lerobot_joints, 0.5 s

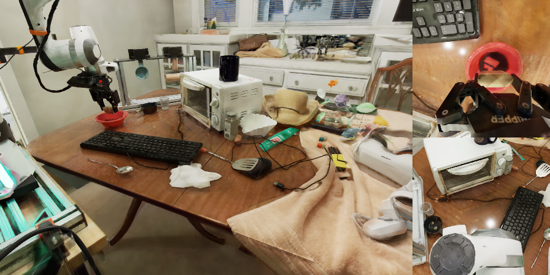R joints 34 26 1 -135 -16 169 33, 429 312 80, 12 4 -99, -29 96 0, 74. Camera 11 -654 417, 66 60 -46, 66 -75 -3
{"j1.pos": 33.6, "j2.pos": 26.2, "j3.pos": 0.9, "j4.pos": -135.1, "j5.pos": -15.8, "j6.pos": 168.8, "j7.pos": 32.8, "grip.pos": 83}

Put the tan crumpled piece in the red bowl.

{"j1.pos": 34.2, "j2.pos": 26.3, "j3.pos": 0.5, "j4.pos": -134.6, "j5.pos": -15.7, "j6.pos": 168.0, "j7.pos": 32.7, "grip.pos": 37}
